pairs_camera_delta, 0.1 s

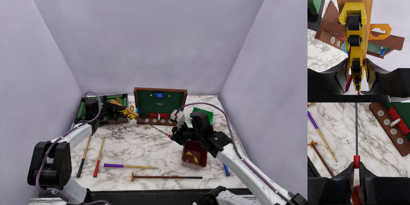R 95 171 706, -69 5 72, 56 -60 57, 13. L -187 44 844, 53 -31 79, 21 -86 -47, 32. Camera 840, 1 -68 -73

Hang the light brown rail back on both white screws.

R: position x=+1 y=+2 z=+3 rotation rx=-0.3 ry=+0.5 rz=-0.1 grip=-13 | L: position x=-4 y=-1 z=+2 rotation rx=+0.1 ry=-1.0 rz=-0.5 grip=-32
